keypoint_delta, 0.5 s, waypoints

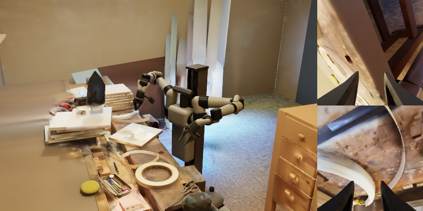R -158 765 2044, -28 96 3, -11 0 -99, 34. L 141 811 1611, -63 75 -18, 78 61 -16, 34. Base. Camera 913, 0 34 94, 100 0 0

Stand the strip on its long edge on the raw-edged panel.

R500500500500500504500500495 L500500500503502500496497501 B513498528
